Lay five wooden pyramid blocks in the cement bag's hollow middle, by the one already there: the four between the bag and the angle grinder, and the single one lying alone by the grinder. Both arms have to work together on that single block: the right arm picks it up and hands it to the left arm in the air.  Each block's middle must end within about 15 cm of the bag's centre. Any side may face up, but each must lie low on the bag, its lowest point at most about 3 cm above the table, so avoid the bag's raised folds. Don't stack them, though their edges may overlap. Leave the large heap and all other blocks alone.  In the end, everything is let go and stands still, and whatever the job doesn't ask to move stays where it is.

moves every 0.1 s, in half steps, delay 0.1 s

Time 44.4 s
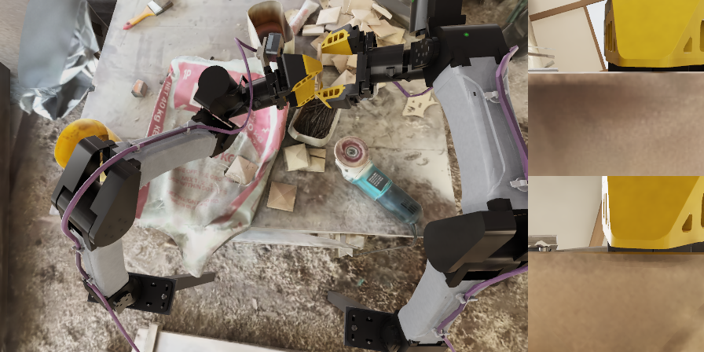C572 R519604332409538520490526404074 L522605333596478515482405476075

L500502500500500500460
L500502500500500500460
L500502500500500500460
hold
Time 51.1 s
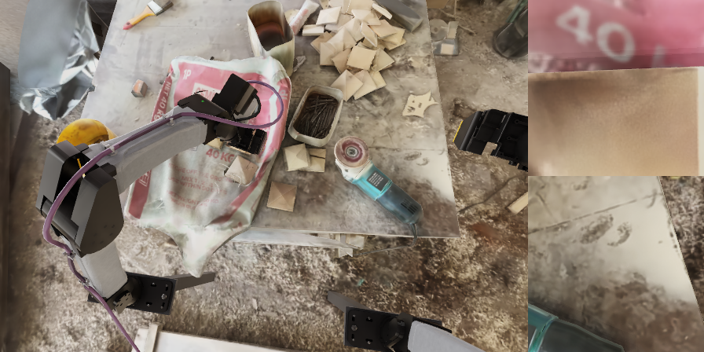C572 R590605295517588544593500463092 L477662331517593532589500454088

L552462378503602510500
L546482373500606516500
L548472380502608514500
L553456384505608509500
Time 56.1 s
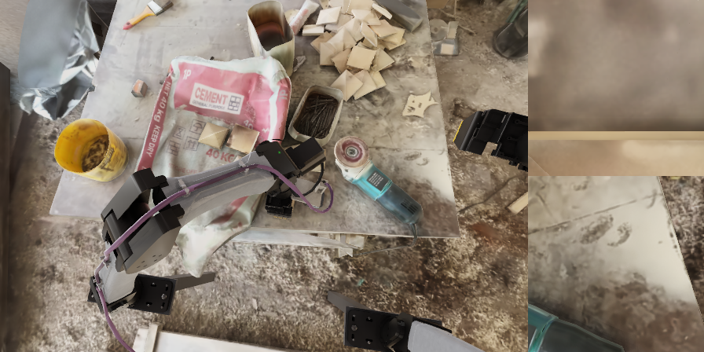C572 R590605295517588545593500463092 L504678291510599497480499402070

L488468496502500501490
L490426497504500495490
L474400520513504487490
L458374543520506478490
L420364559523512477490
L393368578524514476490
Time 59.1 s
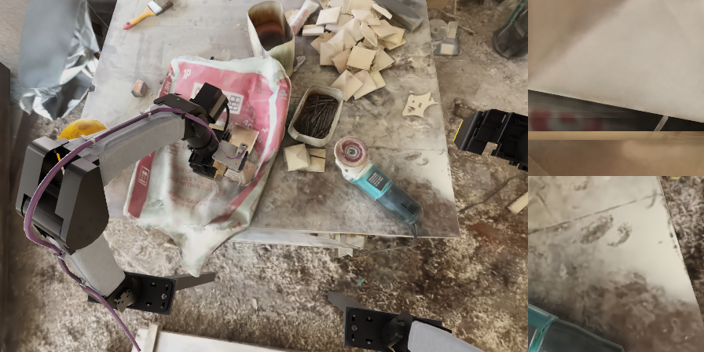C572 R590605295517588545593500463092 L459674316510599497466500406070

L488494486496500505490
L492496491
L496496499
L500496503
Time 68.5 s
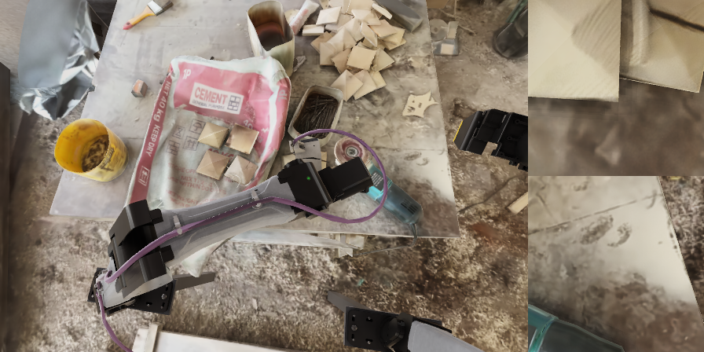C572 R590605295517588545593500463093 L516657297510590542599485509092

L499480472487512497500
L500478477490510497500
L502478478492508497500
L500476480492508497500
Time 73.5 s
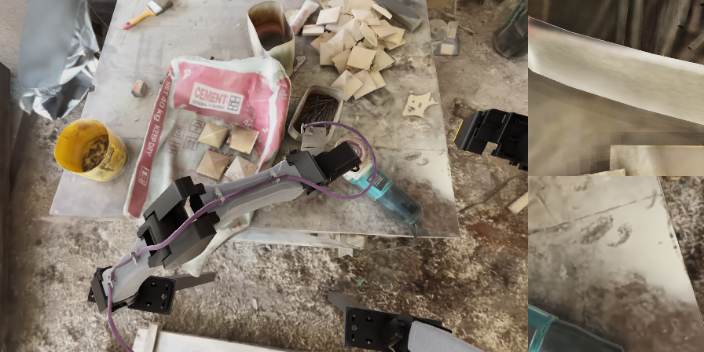C572 R590605295517588545593500463093 L516674321501578562600505493045

L484564488492500514500
L488544470491500508500
L493526457493500502500
L491526434492500501500
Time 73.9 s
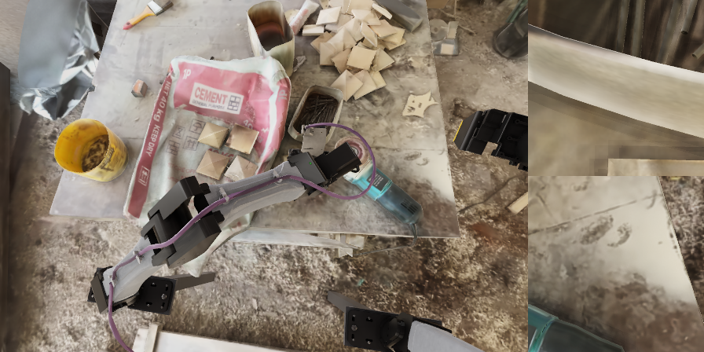C572 R590605295517588545593500463093 L517674323500575566600504495045

L486528415490502503500
L488526396486502502500
L489526385485504503500
L489528382483504502500
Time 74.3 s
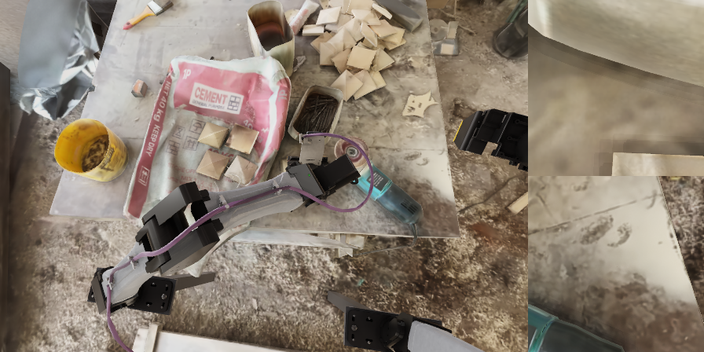C572 R590605295517588545593500463093 L516674316500572569600503497045

L487528380482506501500
L484530381482506501500
L483532382480504502500
L483532392479504504500
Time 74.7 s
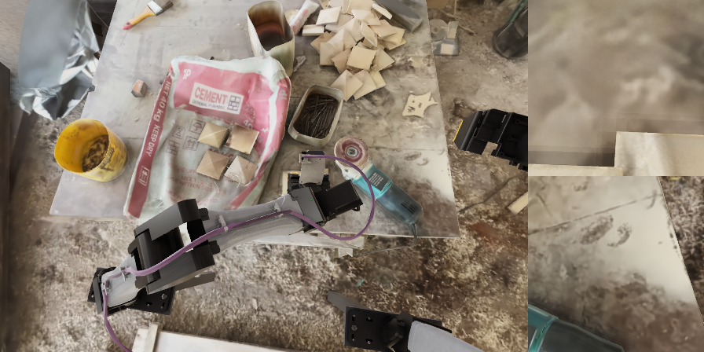C572 R590605295517588545593500463093 L516673305503571571600501496045

L480534403478504505500
L484510424477504500500
L487488439478504495500
L496442451480508487500
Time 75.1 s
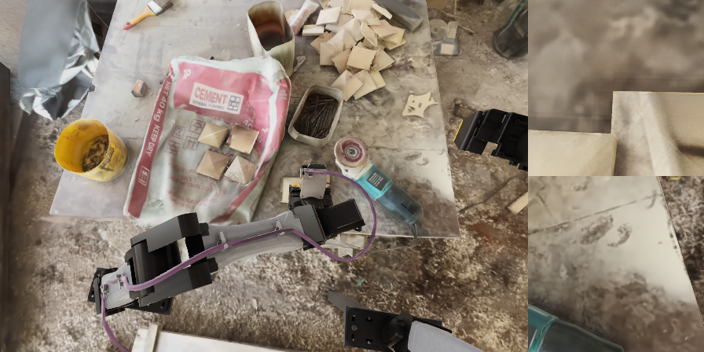C572 R590605295517588545593500463093 L517673299505571570600498495045

L503396457483514479500
L489374466488544486540
L473372473492574494540
L460406473494598508528
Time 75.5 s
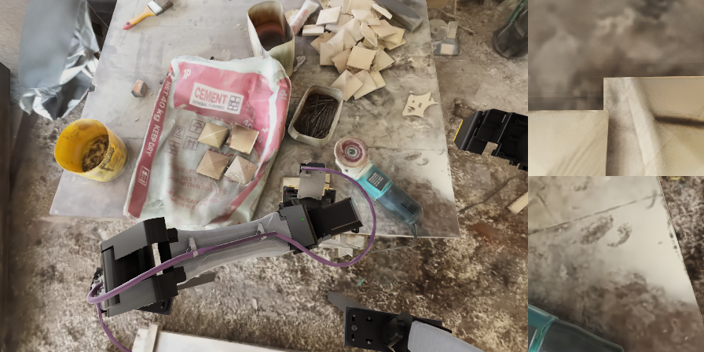C572 R590605295517588545593500463093 L514660294518575564598493480084

L469434481496610515509
L469460471494620523505
L463476453492626529500
L467476448491630528500
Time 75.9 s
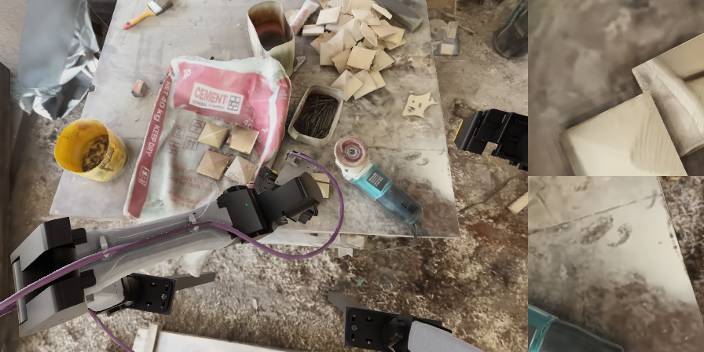C572 R590605295517588545593500463093 L506654295535581547577504437092

L471476449490630525500
L471476446490618523500
L472470442489608517500
L487458452494586508500
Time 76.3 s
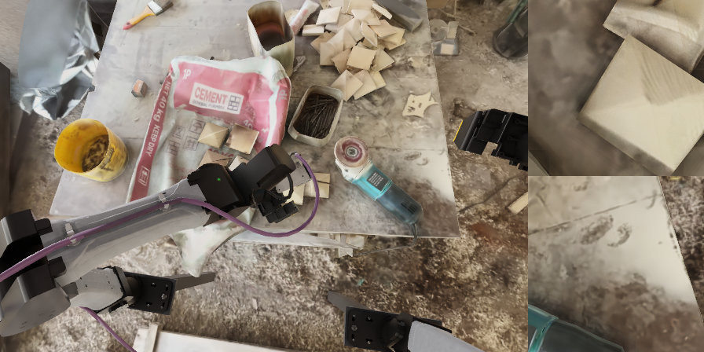C572 R590605295517588545593500463093 L501654293540588524534510407092

L496454463499566502500
L500462467497544498500
L499468469495528496500
L499474469492518494500
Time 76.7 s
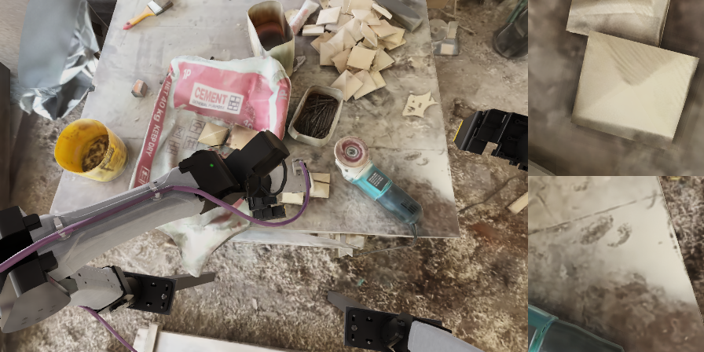C572 R590605295517588545593500463093 L500652292542589516511513401092

L499474472492512494500
L501472473491510493500
L500472474491508493500
L502472478492506494500
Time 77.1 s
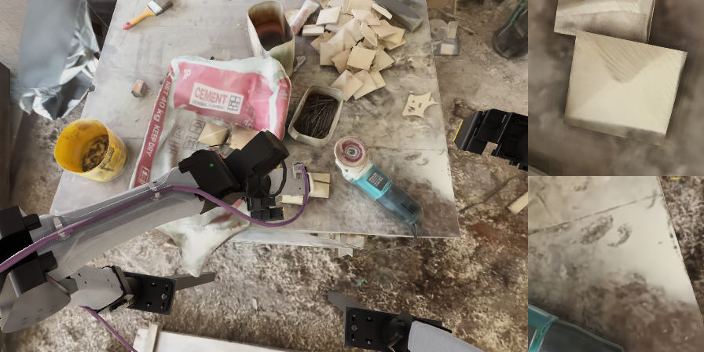C572 R590605295517588545593500463093 L500652290542590513507511401092

L503474487495504493500
L503482492
L501496496
hold
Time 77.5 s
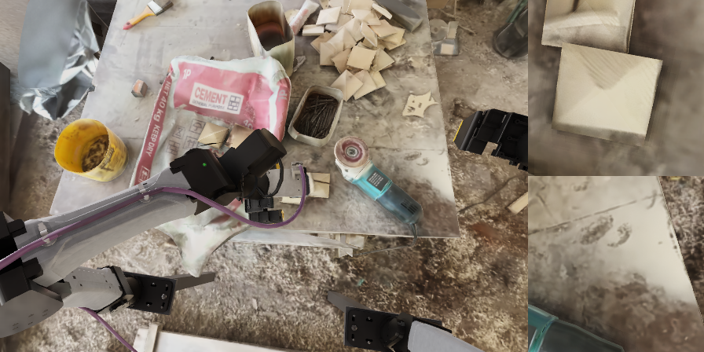C572 R590605295517588545593500463093 L501648288545589510506509401092

hold
L499504502
hold
L499504502
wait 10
L510522510498504506500
L520540520495510509500
L539560538496520512500
L551578545495528516500
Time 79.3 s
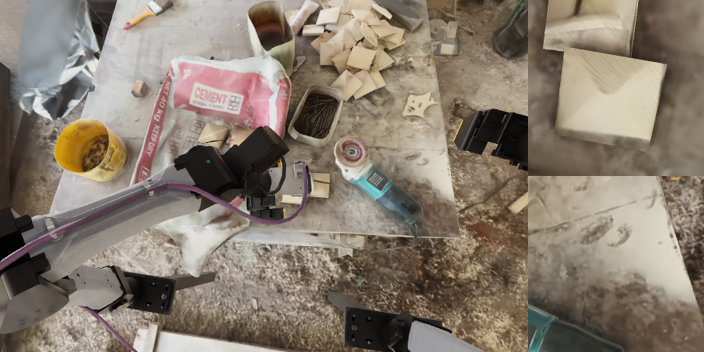C572 R590605295517588545593500463093 L503651292544590509503509400092

L552592538493530515500
L545598527493530515500
L522596505488522516500
L505590491485516516500
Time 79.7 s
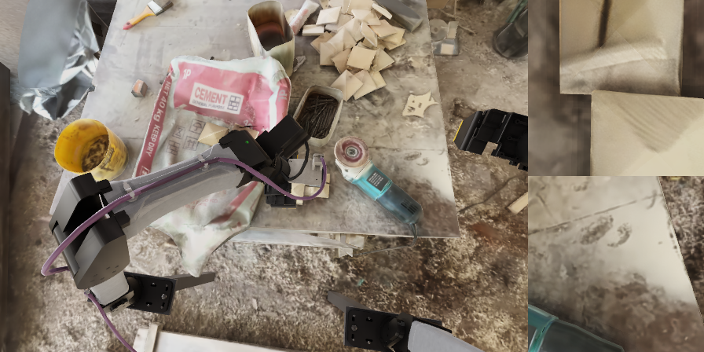C572 R590605295517588545593500463093 L511665299537593504491507401092

L497562485487510513500
L497536488489508507500
L500520490492506504500
L502516491493504502500
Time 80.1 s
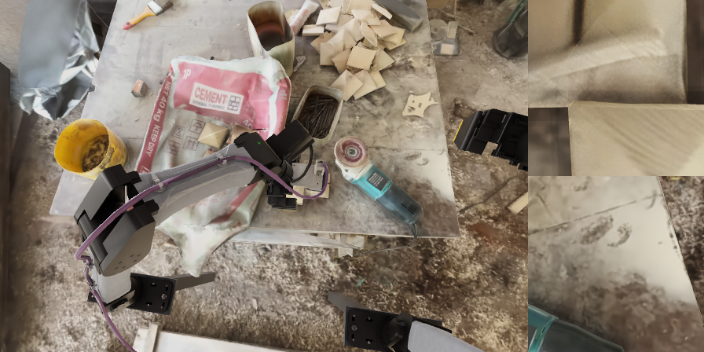C572 R590605295517588545593500463093 L510671298534594501488505401092

L500516490493504502500
L500518490492504504500
L500516490492502504500
L499516492495502503500
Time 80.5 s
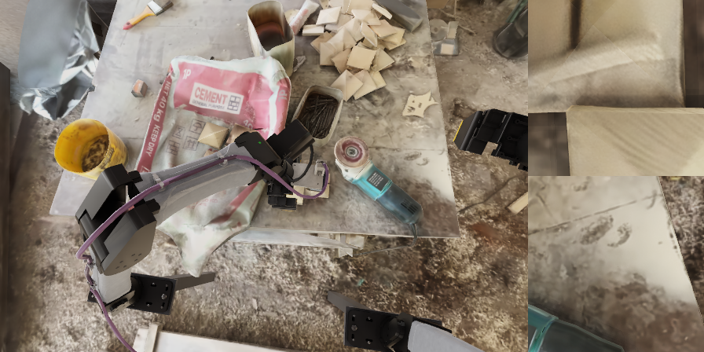C572 R590605295517588545593500463093 L511672298534594499487503401092

L493526489495502506500
L492538491494500508500
L490548490493500509500
L490550490493500509500
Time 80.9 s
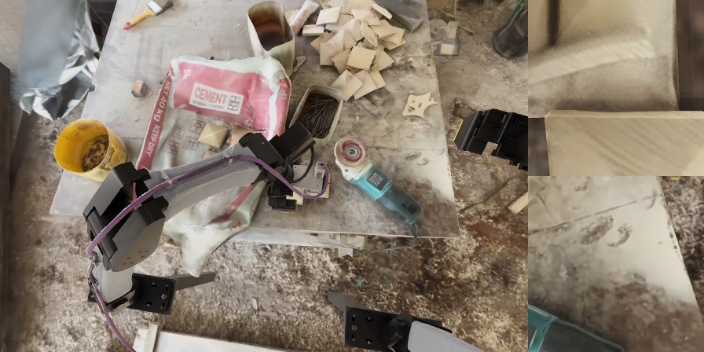C572 R590605295517588545593500463093 L510676297531595496487500401092

L495532493496500505500
L500500500500500500500
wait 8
L500506500
L500510500
L500510500
L500510500
L500510500500500500460
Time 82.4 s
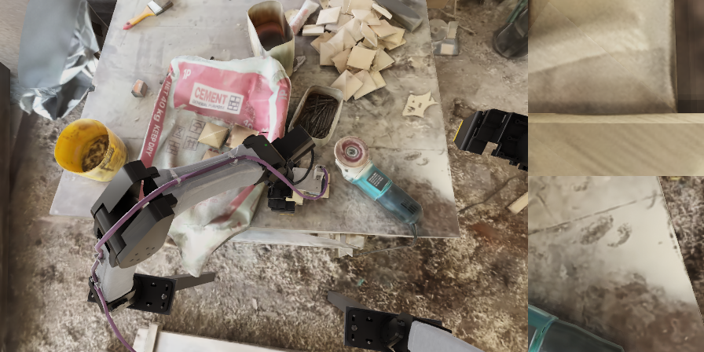C572 R590605295517588545593500463093 L509678296530595495487499401092

L500510500500500500460
L498510499500500500460
L497510498499500502460
L495510496499500502460
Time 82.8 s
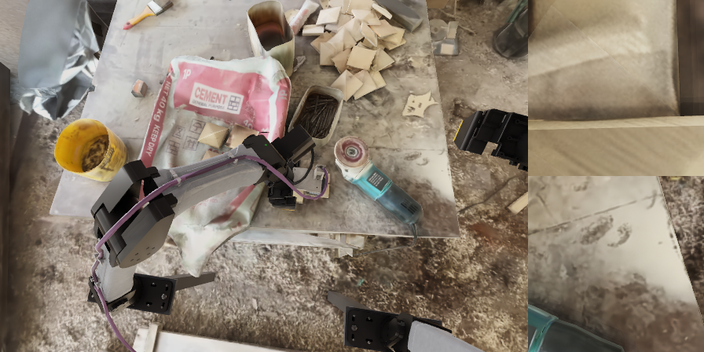C572 R590605295517588545593500463093 L509678296530595495487499401070

L495510496499500502460
L498466499502500497490
L500422500506500492490
L480388512513502487490
L463354527520504480490
L423352549522506482490
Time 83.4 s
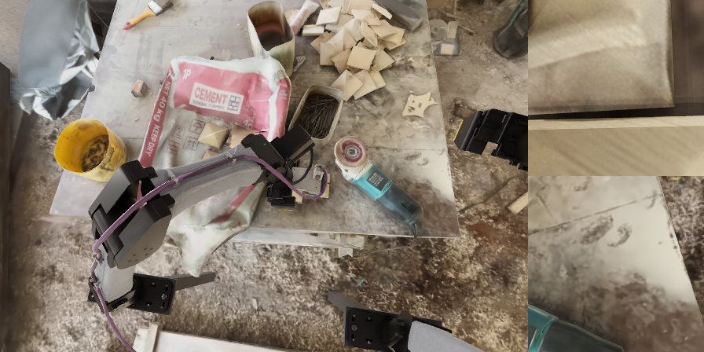C572 R590605295517588545593500463093 L507673297531595496486500401070

L392372563521510486490
L366412567517514495490
L353444560512518504490
L357450555511522506490
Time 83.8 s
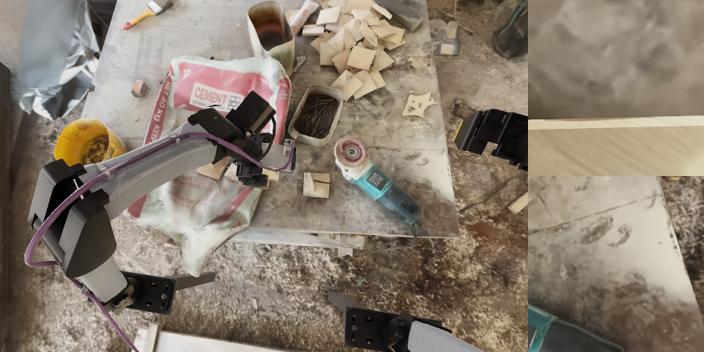C572 R590605295517588545593500463093 L487662311534594503486508401070

L363440555513524503490
L364446556512526501490
L365456559507526501490
L366454560507528501490
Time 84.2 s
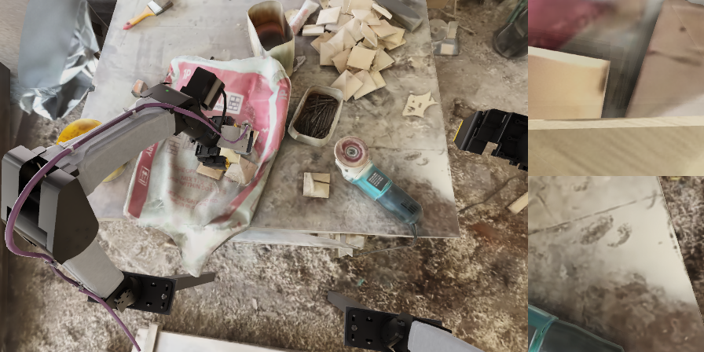C572 R590605295517588545593500463093 L462662322530595502480508402070

L369452563507528501490
L375472552502528501490
L381490538495526503490
L414514522490522503490
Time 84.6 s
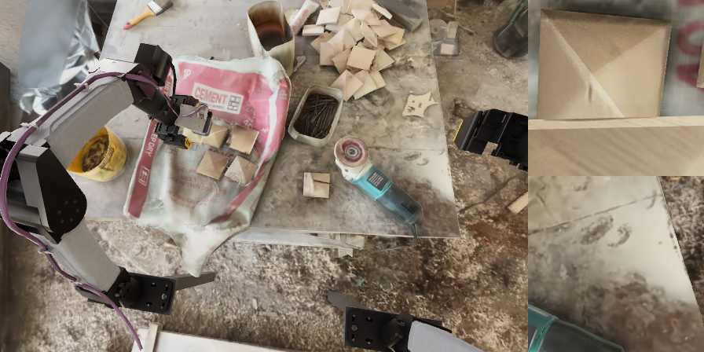C572 R590605295517588545593500463093 L439660336529596503473511404070

L444530512487520500490
L478532495484516500490
L498528486486512499490
L505514481486508499490
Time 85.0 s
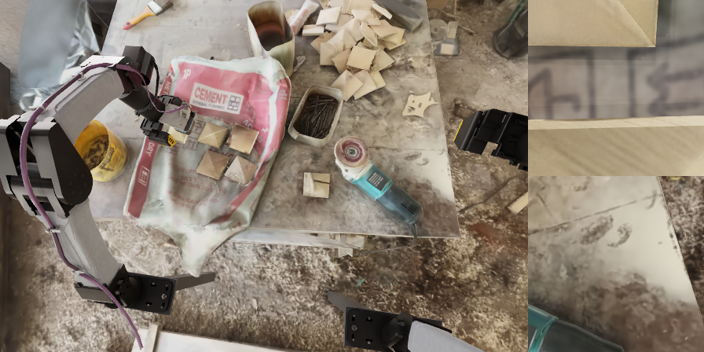C572 R590605295517588545593500463093 L431671338527596494467503406070

L506504482488504499490
L505498484491504498490
L506492487491502498490
L507484488494502498490
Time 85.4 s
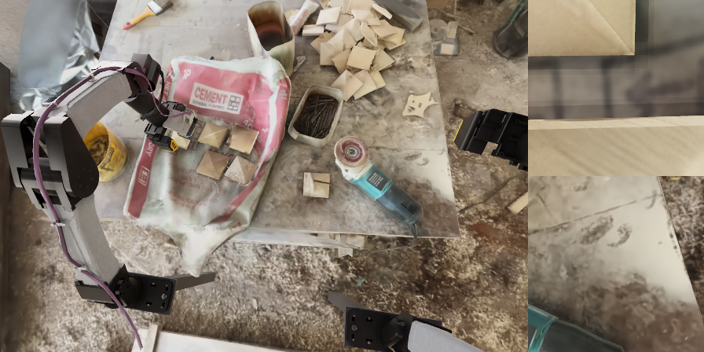C572 R590605295517588545593500463093 L431675337527596490466500406070

L509482489
L507478491
L507478491
L506478489
L507476491
